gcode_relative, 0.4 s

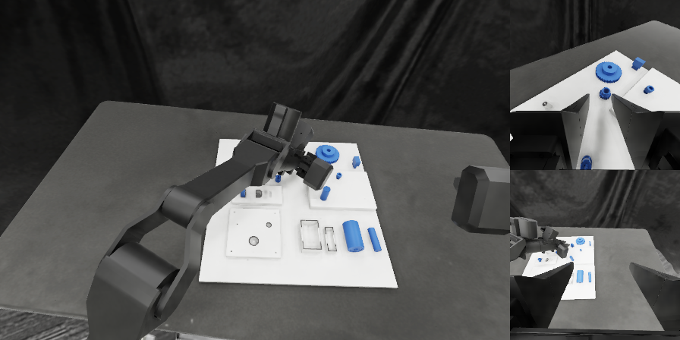R 353 -251 285, 77 1 -64, 0 -100 0, 86. L 590 -61 47, 60 -50 -62, -62 -79 4, 32. Camera 143 35 547, 62 3 -78, 8 -100 2

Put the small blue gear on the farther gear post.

T1 G91 G1 X0.0 Y0.0 Z0.0 A0.0 B0.0 C0.0 S86.0
T2 G91 G1 X6.0 Y-17.6 Z-1.6 A-0.9 B-3.8 C-5.6 S32.2
